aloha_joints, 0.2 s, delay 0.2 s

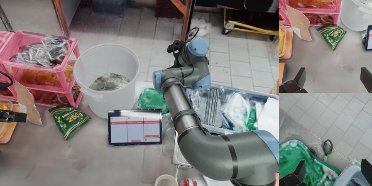R joints -73 -136 -62 -50 99 -20, 860 -137 146, 32 25 -91, 61 -79 0, 88. L joints -45 -54 -111 -85 71 39, 372 368 413, 46 -1 -89, 3 -100 2, 88. Camera 16 -93 1121, 58 8 -81, 14 -99 0
[-0.780, -0.944, -1.934, -1.492, 1.234, 0.685, 1.00, -1.268, -2.371, -1.076, -0.868, 1.722, -0.341, 1.00]

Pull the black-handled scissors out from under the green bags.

[-0.780, -0.944, -1.934, -1.492, 1.234, 0.685, 1.00, -1.264, -2.392, -1.056, -0.867, 1.720, -0.337, 1.00]
